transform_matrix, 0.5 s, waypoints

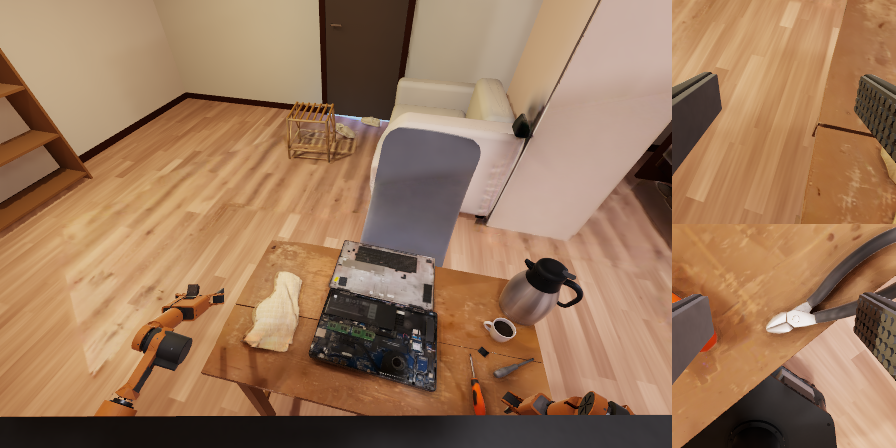R 213 -452 83, 12 -16 -98, -80 -60 0, 73. L 560 401 131, 75 2 -66, 1 -100 -1, 73. Base. Camera 55 1 928, 71 0 -70, 0 -100 0
right matrix: 0.585 -0.802 0.118 0.213 -0.786 -0.597 -0.163 -0.452 0.201 0.002 -0.980 0.083; gripper: 0.073
left matrix: 0.659 0.012 0.752 0.560 0.000 -1.000 0.016 0.401 0.753 -0.011 -0.658 0.131; gripper: 0.073
base: 0.000 0.000 0.000

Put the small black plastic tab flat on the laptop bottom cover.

right matrix: 0.586 -0.802 0.118 0.213 -0.785 -0.597 -0.163 -0.451 0.201 0.002 -0.980 0.083
left matrix: 0.658 0.014 0.753 0.559 0.000 -1.000 0.018 0.401 0.753 -0.012 -0.658 0.131
base: 0.023 -0.006 0.012
